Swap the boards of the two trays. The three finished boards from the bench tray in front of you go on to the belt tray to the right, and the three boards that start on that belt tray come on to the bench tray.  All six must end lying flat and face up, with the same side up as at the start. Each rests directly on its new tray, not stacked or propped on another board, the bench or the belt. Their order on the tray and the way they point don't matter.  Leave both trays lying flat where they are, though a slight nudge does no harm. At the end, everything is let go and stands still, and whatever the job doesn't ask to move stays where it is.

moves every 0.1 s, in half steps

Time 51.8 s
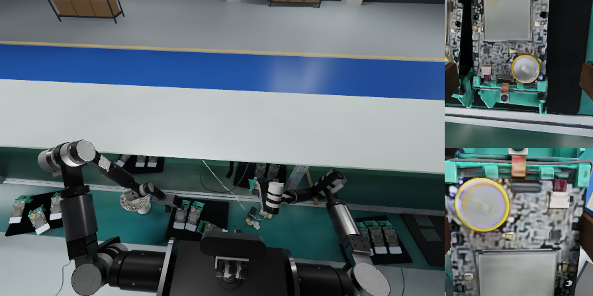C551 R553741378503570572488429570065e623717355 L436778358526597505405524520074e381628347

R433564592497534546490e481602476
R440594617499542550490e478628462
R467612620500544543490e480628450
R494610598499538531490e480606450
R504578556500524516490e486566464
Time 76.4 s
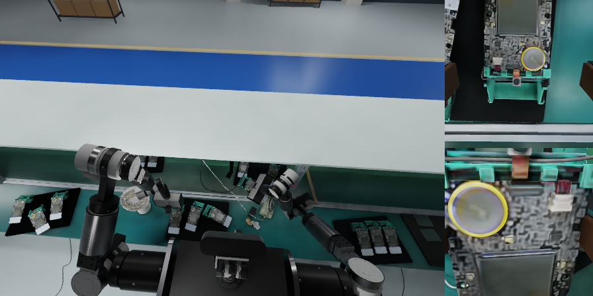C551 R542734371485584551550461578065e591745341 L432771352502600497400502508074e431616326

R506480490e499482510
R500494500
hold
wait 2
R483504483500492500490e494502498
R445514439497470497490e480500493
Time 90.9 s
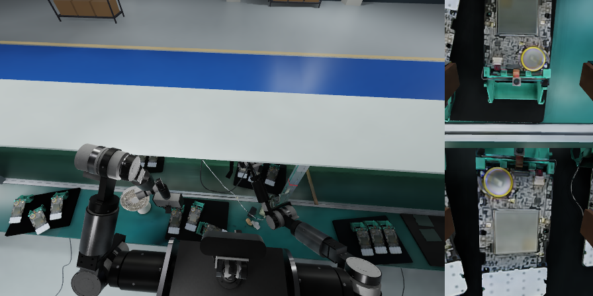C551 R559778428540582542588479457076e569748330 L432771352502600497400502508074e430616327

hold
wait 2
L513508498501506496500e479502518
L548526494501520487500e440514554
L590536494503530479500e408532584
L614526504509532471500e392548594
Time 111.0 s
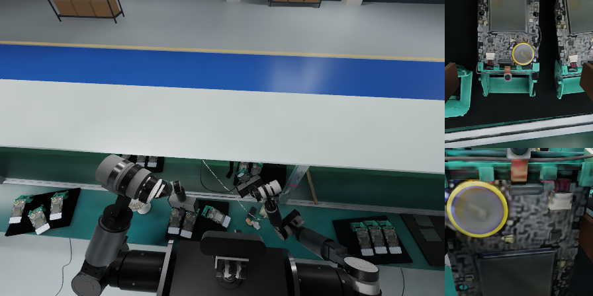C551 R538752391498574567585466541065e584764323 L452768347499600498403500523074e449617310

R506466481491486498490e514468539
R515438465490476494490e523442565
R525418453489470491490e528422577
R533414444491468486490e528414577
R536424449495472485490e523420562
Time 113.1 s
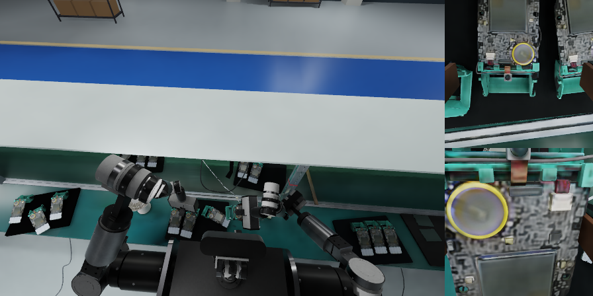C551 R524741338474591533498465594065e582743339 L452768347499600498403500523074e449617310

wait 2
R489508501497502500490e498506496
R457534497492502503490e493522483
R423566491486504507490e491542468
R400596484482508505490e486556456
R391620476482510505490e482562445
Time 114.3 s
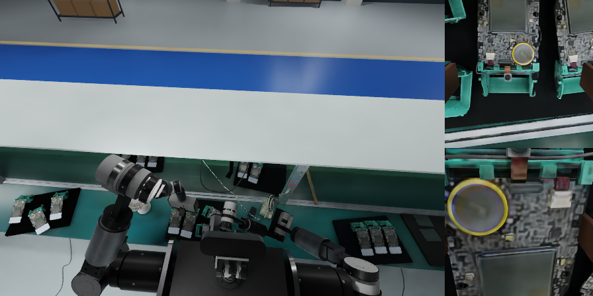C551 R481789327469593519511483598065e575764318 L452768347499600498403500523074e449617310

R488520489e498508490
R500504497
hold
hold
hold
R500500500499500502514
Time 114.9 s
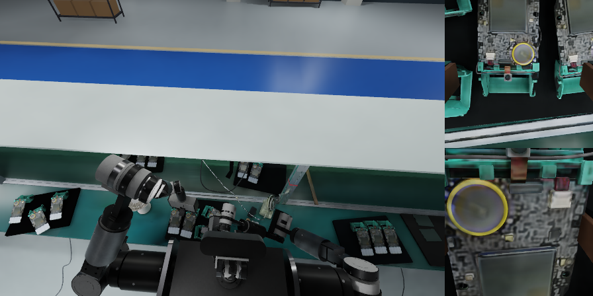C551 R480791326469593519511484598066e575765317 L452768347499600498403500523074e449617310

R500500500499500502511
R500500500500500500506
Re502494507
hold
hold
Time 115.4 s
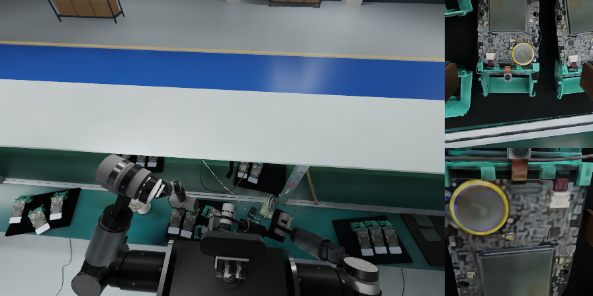C551 R480791326468593519511484598076e575764318 L452768347499600498403500523074e449617310

hold
R508470494e498484517
R527416481e491456540
R530410481e490452542
R511458494e496476520
R500494500
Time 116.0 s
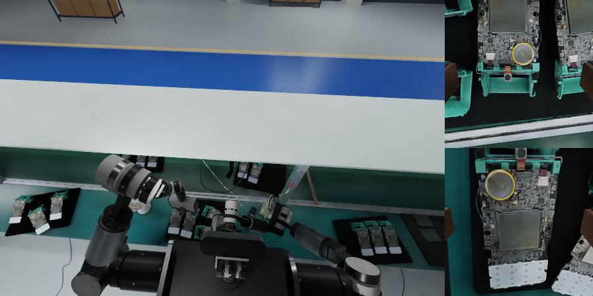C551 R485777323468593519511484598076e574758323 L452768347499600498403500523074e449617310

hold
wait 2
R499500510502504501500e501506496
R498502538505516510500e506528478
R503508569509528514500e513550455
R517516587512536513500e512560441
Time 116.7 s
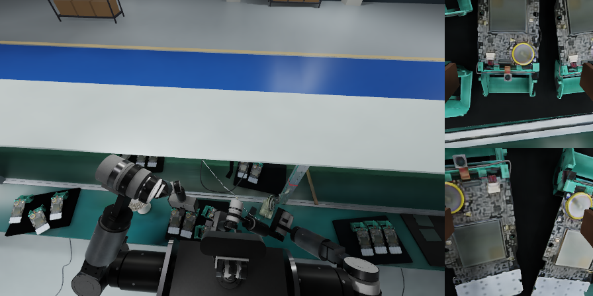C551 R486778335466589530528479594076e575764317 L452768347499600498403500523074e449617310

R534522588512538511500e514560435
R545524573509532505500e513550442
R534518543506520502500e509530463
R512508513502508501500e505512486
hold
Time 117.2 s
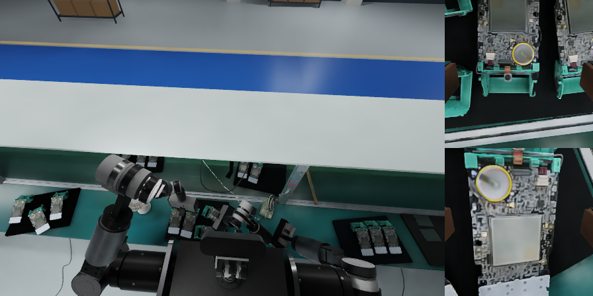C551 R493782348469585542547475585075e578774307 L452768347499600498403500523074e449617310

hold
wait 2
R492520509e504504498
R478556528e511510494
R478562528e511510491
R494532510e505506494
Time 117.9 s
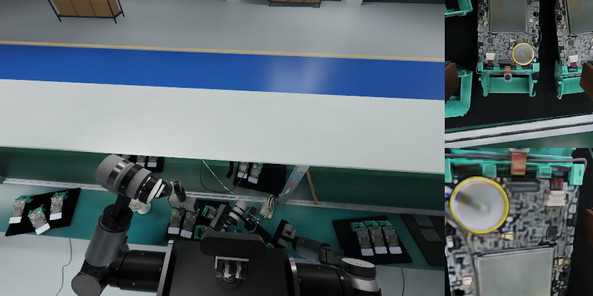C551 R489791353469585542548476584075e579775306 L452768347499600498403500523074e449617310

R500506500
hold
hold
hold
R500500500500498500460
R500500500500498500460
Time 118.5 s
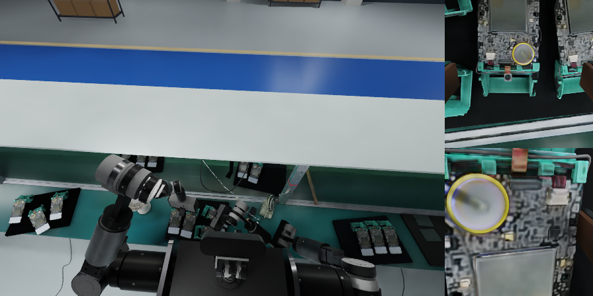C551 R489791352469585542547476585063e579776306 L452768347499600498403500523074e449617310

R500500500500500500460
R500500500500500500460e507494514
R500500500500500500460e507494514
hold
hold
hold
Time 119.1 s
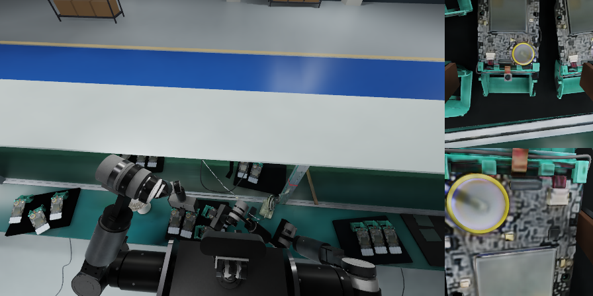C551 R489791353469585542547475585063e580775307 L452768347499600498403500523074e449617310

hold
hold
hold
hold
R504492501e502496507
R517468504494498500490e503486524
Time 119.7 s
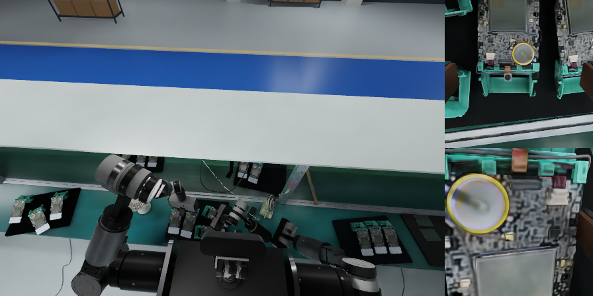C551 R490789352469586541547477585063e580773309 L452768347499600498403500523074e449617310

R531436504489496501490e503474542
R544408501487494502490e505462558
R555386498489488504490e509452566
R566372488492482503490e509442572
R574370479494480500490e509434572
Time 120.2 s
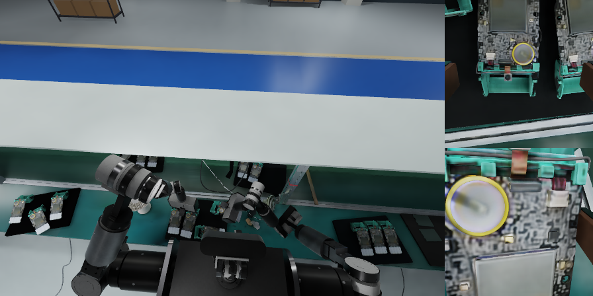C551 R506761349464590526537488592064e582761325 L452768347499600498403500523074e449617310

R580378475500478497490e507430568
R582392473505476497490e508434558
R574412477510478495490e507442546
R558436482510484495490e504452535
R533464489505490497490e503472521
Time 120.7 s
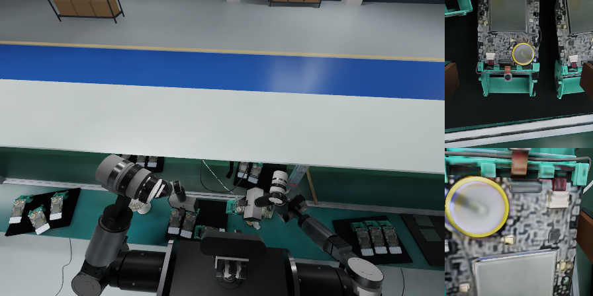C551 R525737343464590523518482597063e584746338 L452768347499600498403500523074e449617310

R510488498e502490507
hold
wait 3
R507498517503506500490e503498503
R522492557510524501490e515496508
R544484599516544500490e527492515
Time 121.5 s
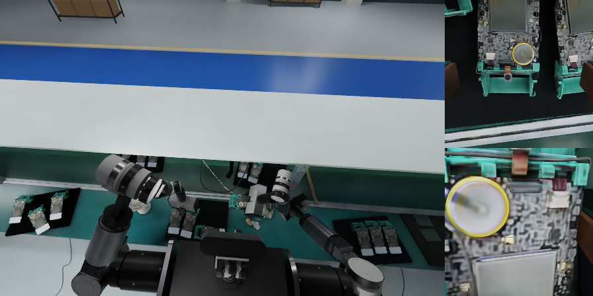C551 R530735352468589533530476592063e586745340 L452768347500600498403500523074e449617310

R565474620520554499490e531488519
R578470618523554498490e532486518
R574472594520546499490e529490515
R552480556511528499490e518492510
R520492520503508500490e507496504
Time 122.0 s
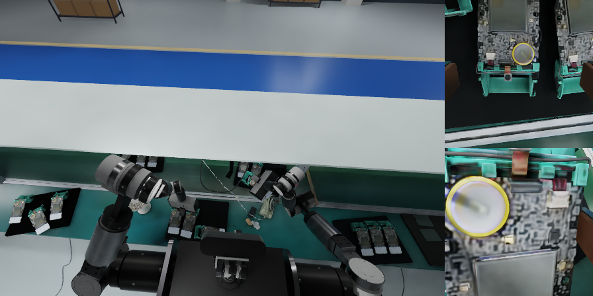C551 R546729375486582556562463570063e593743344 L452768347500600498403500523074e449617310

R503498503
hold
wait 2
R493512508500506503490e498512493
R482538530503516508490e497544473
R473568546509526514490e494576449
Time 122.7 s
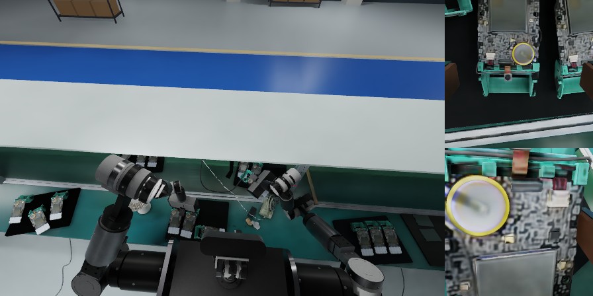C551 R543734381487579560570464562063e592748340 L452768347500600498403500523074e449617310

R472588550511530515490e491592431
R479590543512528513490e492590424
R485576529512524508490e492574430
R492550515507514504490e494544455
R497520503e500518482
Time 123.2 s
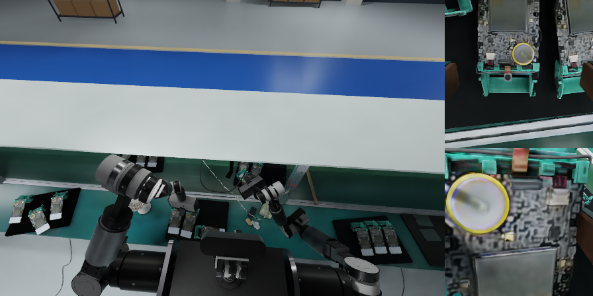C551 R539752390494572569583466543064e590766324 L452768347500600498403500523074e449617310

R500504500
hold
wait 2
R505500510499504502490e497498500
R521500540498518506490e490492505
R545500576498538511490e484486510
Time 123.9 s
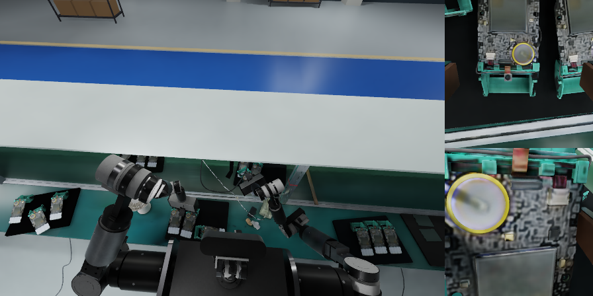C551 R543752397499572569589469534064e589765325 L452768347500600498403500523074e449617310

R568506602495552514490e475478513
R588516612492560515490e470472516
R605532610491566516490e466468518
R616550598490568515490e464464519
R616566577486566509490e464460519
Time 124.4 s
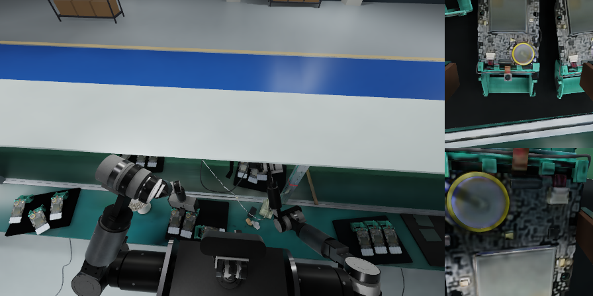C551 R571761426529579555595482476064e581757329 L452768347499600498403500523074e449617310

R607580554485560505490e463460518
R590588534485552502490e467462516
R568590514486544501490e471462515
R547584501486534501490e474468512
R529572494487524499490e481472510
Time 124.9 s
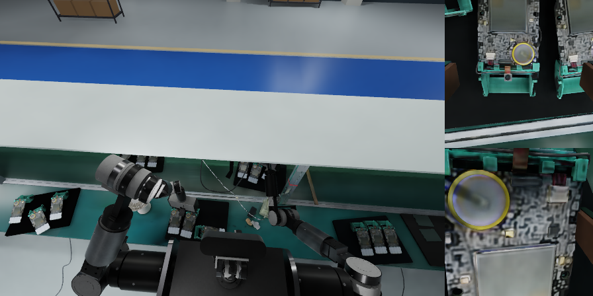C551 R592785432546585527577477440064e573748333 L452768347499600498403500523074e449617310

R515552492490516499490e485480505
R505530494494508500490e490488502
R500510497e496498499
hold
hold
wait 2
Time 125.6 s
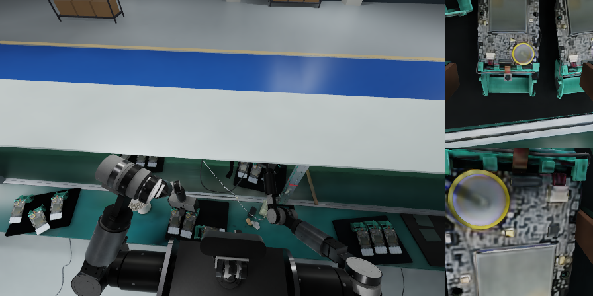C551 R593790431547585521574475437064e571745334 L452768347500600498403500523074e449617310

R500500500500500500514
R500500500500500500512
R500500500500500500507e519510503
Re519510503
R504498501
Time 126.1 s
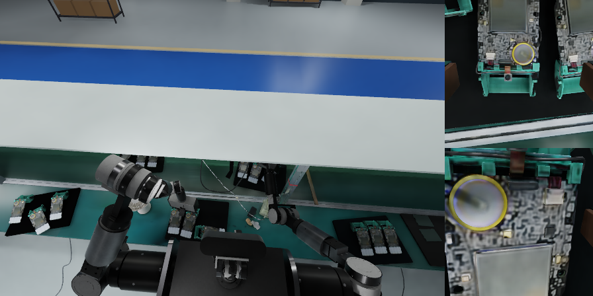C551 R593790431547585522573475437076e572745335 L452768347500600498403500523074e449617310

hold
hold
R487476494e500496503
R460422481e490480505
R441386473e484468510
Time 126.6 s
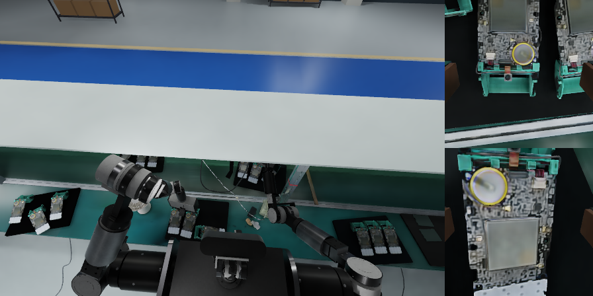C551 R588779428547586521573475437076e571743335 L452768347500600498403500523074e449617310

R452410476e486474507
R481462491e496490502
R497492500
hold
hold
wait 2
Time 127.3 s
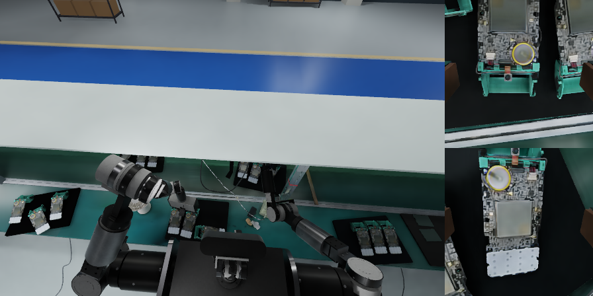C551 R583771426547585521574475437076e570740336 L452768347500600498403500523074e449617310

hold
hold
hold
hold
hold
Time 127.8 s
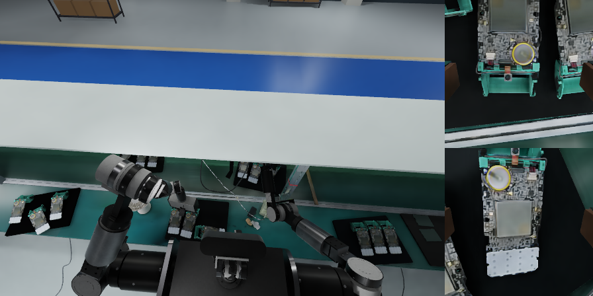C551 R583771426547585521574475437076e570740336 L452768347500600498403500523074e449617310

hold
hold
hold
hold
hold
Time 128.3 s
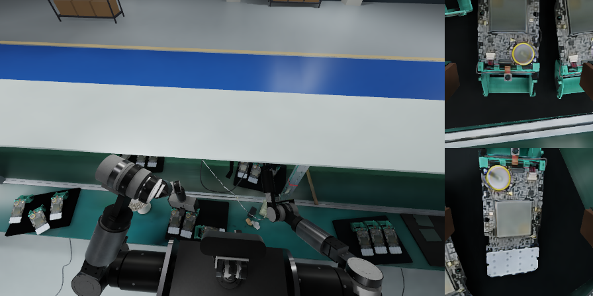C551 R583771426547585521574475437076e570740336 L452768347500600498403500523074e449617310

done
